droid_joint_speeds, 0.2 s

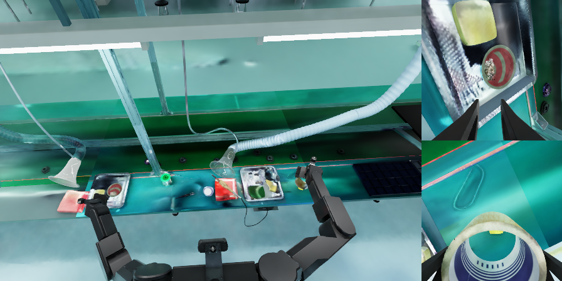R joints -60 60 63 -60 -79 -24 63, 514 -584 132, 30 -17 -94, -46 -89 2, 88. L joints 25 -39 18 68 62 44 -58, 475 615 98, 64 11 -76, 76 -25 60, 23. Camera -55 2 1228, 63 -2 -77, -6 -100 -2

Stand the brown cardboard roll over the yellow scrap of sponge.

[0.16, -0.08, -0.01, 0.21, -0.05, 0.14, -0.21, 0.24, 0.00, 0.00, 0.00, 0.00, 0.00, 0.00, 0.00, 0.76]
